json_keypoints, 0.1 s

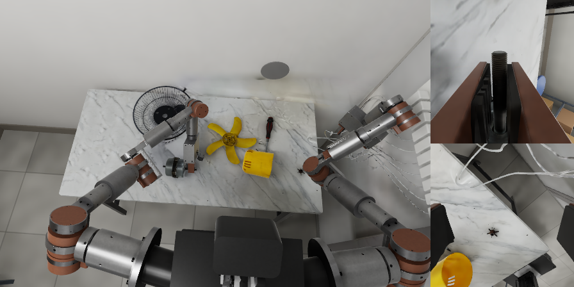R 464 -445 220, 2 2 -100, -71 -70 -3, 72. L 354 171 44, -71 -1 -70, -70 5 71, 9. Camera -24 54 1246, 39 2 -92, 6 -100 1
{"right": {"points": [461.2, -447.9, 339.5, 496.7, -413.0, 221.0, 431.5, -477.6, 218.0]}, "left": {"points": [439.1, 172.6, 128.2, 343.6, 171.7, 54.1, 364.1, 170.4, 33.4]}}

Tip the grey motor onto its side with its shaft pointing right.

{"right": {"points": [461.2, -448.0, 339.5, 496.6, -413.0, 221.1, 431.7, -477.6, 218.0]}, "left": {"points": [439.1, 172.6, 128.2, 346.8, 171.5, 50.8, 360.9, 170.6, 36.6]}}
